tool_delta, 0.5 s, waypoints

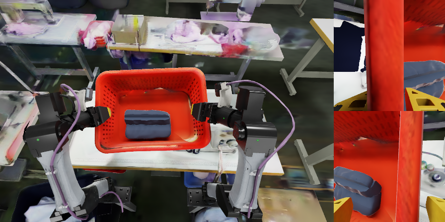R 127 504 356, -54 51 67, 83 45 33, 70. L -228 535 358, 51 53 67, 83 -51 -22, 24. Camera 1306, 0 83 56, 100 0 0

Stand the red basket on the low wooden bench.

R500512527494494502501 L502501499500501501476
